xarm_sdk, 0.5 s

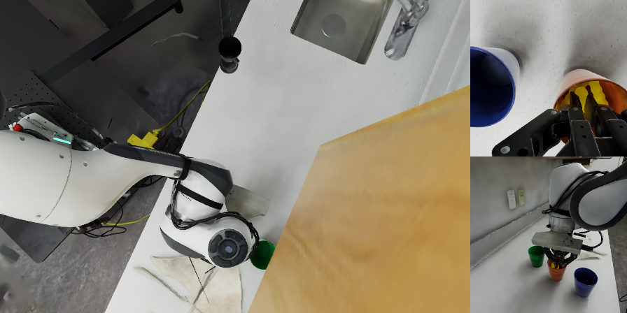R 550 251 62, 0 1 -100, 95 32 0, 11. Camera 480 344 966, -5 5 -100, 74 68 0
arm.set_servo_cartesian([549.7, 250.7, 61.9, -180.0, -0.7, 108.4])
arm.set_gripper_position(104)

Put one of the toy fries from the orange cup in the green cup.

arm.set_servo_cartesian([545.9, 252.8, 114.4, -180.1, -0.3, 108.2])
arm.set_gripper_position(4)
